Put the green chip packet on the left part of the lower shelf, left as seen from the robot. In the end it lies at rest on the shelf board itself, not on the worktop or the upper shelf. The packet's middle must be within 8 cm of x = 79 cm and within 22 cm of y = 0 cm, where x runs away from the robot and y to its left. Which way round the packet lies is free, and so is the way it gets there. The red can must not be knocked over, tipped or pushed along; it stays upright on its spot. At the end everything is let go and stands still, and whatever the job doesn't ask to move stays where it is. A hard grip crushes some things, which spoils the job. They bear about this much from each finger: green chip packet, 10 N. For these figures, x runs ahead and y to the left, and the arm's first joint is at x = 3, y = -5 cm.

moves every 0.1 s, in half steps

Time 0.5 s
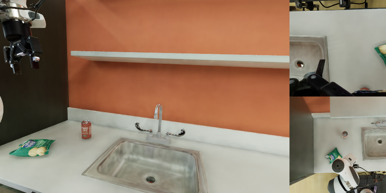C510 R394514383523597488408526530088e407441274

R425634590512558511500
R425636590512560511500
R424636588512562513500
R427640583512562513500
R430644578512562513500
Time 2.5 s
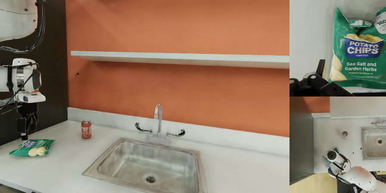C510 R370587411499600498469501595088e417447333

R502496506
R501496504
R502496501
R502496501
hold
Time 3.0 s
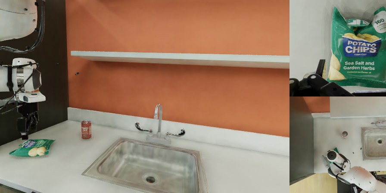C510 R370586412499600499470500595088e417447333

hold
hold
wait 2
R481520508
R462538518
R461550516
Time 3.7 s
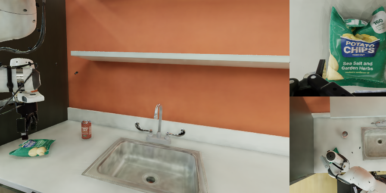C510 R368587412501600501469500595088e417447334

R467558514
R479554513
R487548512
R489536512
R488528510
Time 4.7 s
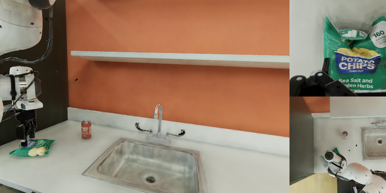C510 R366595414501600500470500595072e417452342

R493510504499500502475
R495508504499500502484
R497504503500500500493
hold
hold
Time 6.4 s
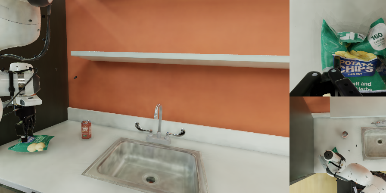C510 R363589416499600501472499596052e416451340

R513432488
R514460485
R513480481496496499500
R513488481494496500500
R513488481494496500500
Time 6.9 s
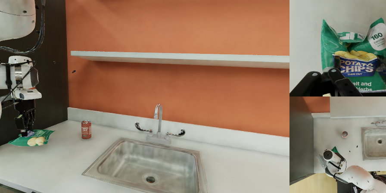C510 R364584416499600501471499596052e416448335

R512488484
R509488489
R506490492
R503494495
hold
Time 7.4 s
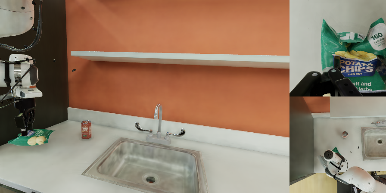C510 R365582414500600499470501595052e416447333

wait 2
R499502502
R499502502
R499502502
R499502502
R499502502
R497502503
R497502503
R504472505
R508440506
R517394509502502499500
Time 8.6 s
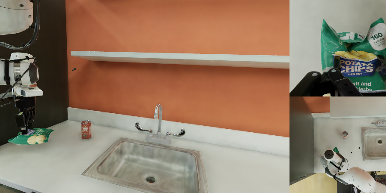C510 R366579414499600498471501596052e415445330

R524358511506502498500
R529338512510506497500
R535330510513508496500
R540334513516510497500
R544338514516512497500
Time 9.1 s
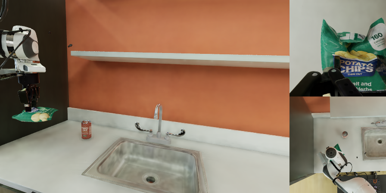C510 R370552417498600504476495597052e411440311

R550342518514512498500
R553344523514512498500
R554344527513514500500
R553346530513514502500
R554346532513514502500
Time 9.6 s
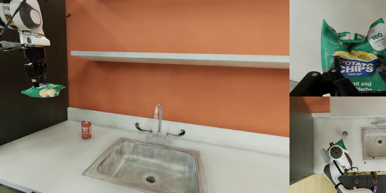C510 R379523422499599514484486598052e408438297

R554348532513514502500
R552348534513514502500
R553350536513514502500
R553350538511514503500
R557352541511514503500
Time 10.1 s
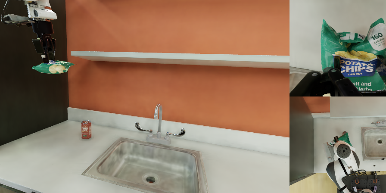C510 R388496427500597523492477597052e407438292

R560354546511514501500
R564356553511516501500
R569360562511516501500
R573364574511516501500
R579374589511518501500
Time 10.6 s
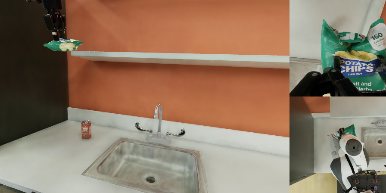C510 R398469434501595532499468595052e409438297

R585382599511520503500
R580410605509520503500
R575432607507518504500
R570450604506516505500
R552468582503514503500
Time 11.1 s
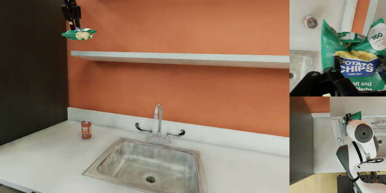C510 R410454448502592538505462592052e416439311

R549482585501512504500
R548492590501510502500
R551498599501510502500
R543500585501508502500
R544508589499508504500
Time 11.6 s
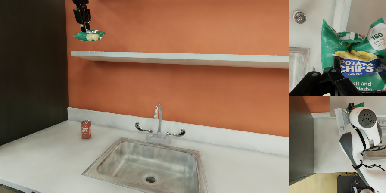C510 R418453461503592538506461592052e422443326

R545512593499508504500
R548514596501508502500
R540514584501508502500
R536524577501508504500
R531528566501508504500
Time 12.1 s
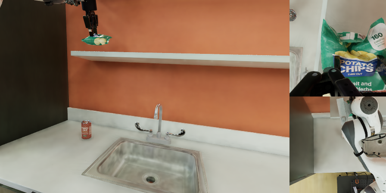C510 R424456473502592538507462592052e426451341

R530530556501508502500
R527528548502508499500
R523524541501508498500
R521524533501508498500
R517522528501508498500
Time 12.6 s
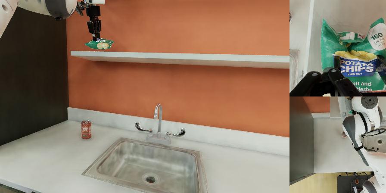C510 R426461478500593538508462592052e427456347

R518524524501508498500
R518522524503508497500
R518524524503508497500
R518526524503508495500
R517522522503508497500
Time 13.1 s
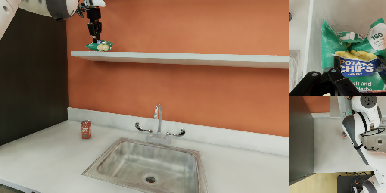C510 R426463479500593537508463593052e427456348

R517518522503508497500
R517514520505508496500
R519514519505508496500
R518514518503508497500
R517512516503508497500
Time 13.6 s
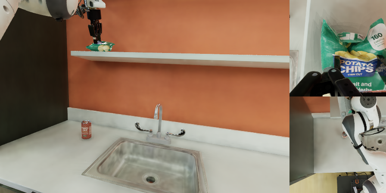C510 R427464480501593538508463592052e427456348

R514510512503508497500
R511508509501506498500
R507504504
R504502499
hold
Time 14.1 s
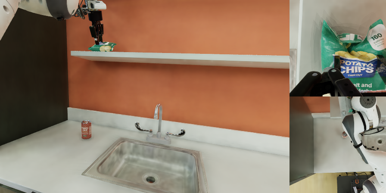C510 R428465482503592539510461592052e428457348

hold
hold
hold
R498502499500500500537
R498502499500500500536
R498502499500500500535
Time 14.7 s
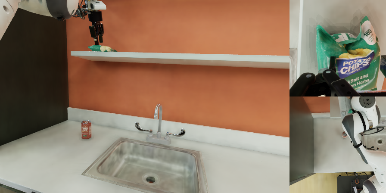C510 R428466482503592538510462592066e428456348

R498498501500500500526
R500494500500500500517
R500494500502500499509
R500494500
R500494500
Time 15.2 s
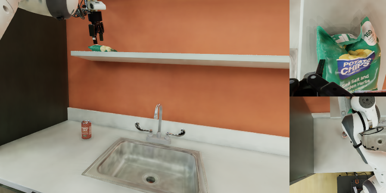C510 R428465481503592538510462592088e427456348

R500496500
hold
hold
hold
hold
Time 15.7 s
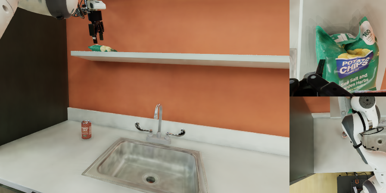C510 R428465482503592539510461592088e427456347

R499478490
R498454480
R493428450
R485414423
R477426396
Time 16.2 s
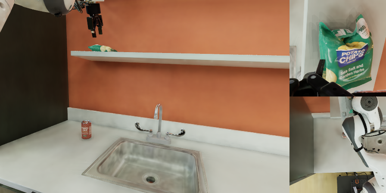C510 R427455477505591541510459591088e426454344

R469444378495498504500
R470470375492498502500
R473490379492498500500
R476504403493498498500
R479510425
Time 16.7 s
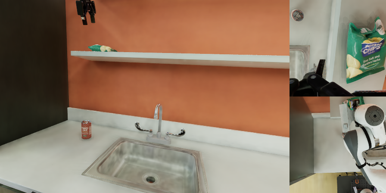C510 R422447458504592539512461591088e423444327

R488512454
R492512475
R497510490499494502500
R495506497501494502500
R496502499501492502500
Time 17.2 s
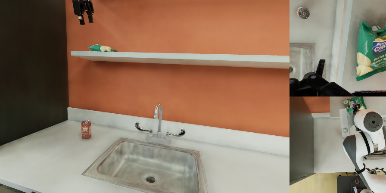C510 R422449453505592538512462591088e421441320

R494498500501492502500
R493496498501494502500
R496496499
R496498499
hold
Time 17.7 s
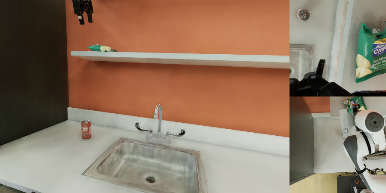C510 R421448453503592538510461592088e421441320

hold
hold
hold
hold
hold
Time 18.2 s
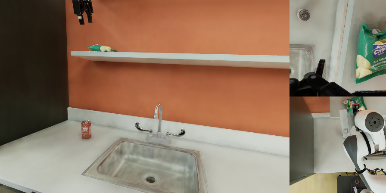C510 R421448453503592538510461592088e421441320

hold
hold
hold
hold
hold
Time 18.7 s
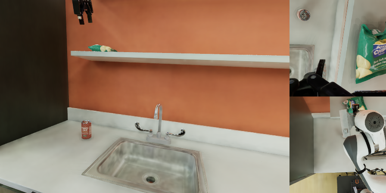C510 R421448453503592538510461592088e421441320

hold
hold
hold
hold
hold
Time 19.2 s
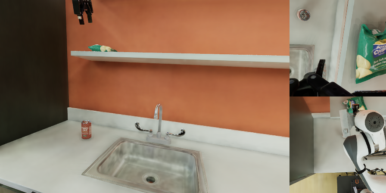C510 R421448453503592538510461592088e421441320

done
